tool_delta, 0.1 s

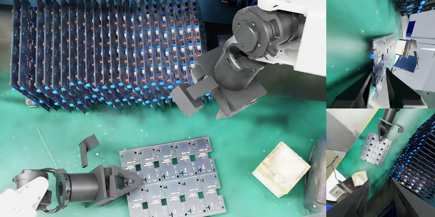R 83 724 259, -24 96 -17, -56 0 83, 50. L -64 956 159, 86 49 14, 48 -87 9, 33. Camera 984, 0 95 32, 100 0 0

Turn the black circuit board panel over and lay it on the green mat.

R500500500500500500501 L504496479513501502502
